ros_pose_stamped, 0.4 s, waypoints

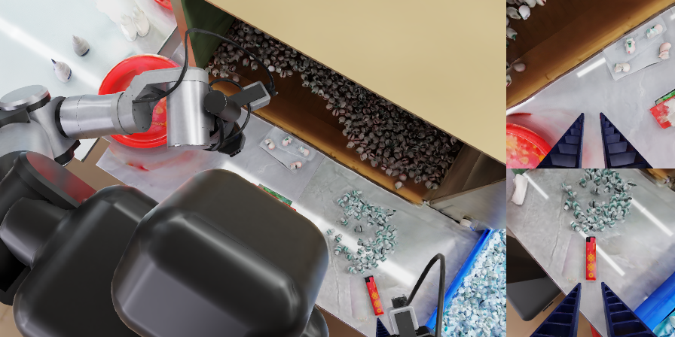R 148 -309 56, 35 40 -85, 75 -66 0, 28. L 299 140 58, 25 -14 -96, -47 -88 0, 23. Camera 87 -45 1139, 15 10 -98, 54 -84 0
right_pose: {position: {x: 0.1477, y: -0.3090, z: 0.0559}, orientation: {x: -0.876, y: -0.394, z: -0.252, w: 0.115}}
right_gripper: {position: 0.0284}
left_pose: {position: {x: 0.2985, y: 0.1398, z: 0.0582}, orientation: {x: 0.960, y: -0.242, z: 0.137, w: 0.037}}
left_gripper: {position: 0.0228}

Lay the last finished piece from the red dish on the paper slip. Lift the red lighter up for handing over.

right_pose: {position: {x: 0.1474, y: -0.3090, z: 0.0558}, orientation: {x: -0.876, y: -0.394, z: -0.252, w: 0.115}}
right_gripper: {position: 0.0277}
left_pose: {position: {x: 0.2762, y: 0.2998, z: 0.0666}, orientation: {x: 0.923, y: -0.348, z: 0.151, w: 0.060}}
